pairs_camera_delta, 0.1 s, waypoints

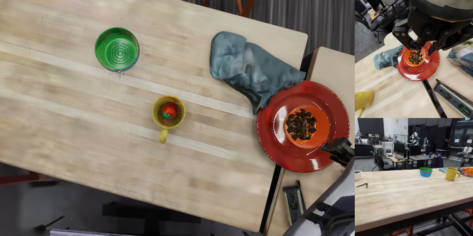R 366 82 677, -16 -15 98, 71 67 22, 32. Camera 823, 0 -5 -100

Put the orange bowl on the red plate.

position x=-4 y=+6 z=+3 rotation rx=-2.1 ry=-0.4 rz=+0.9 grip=+1
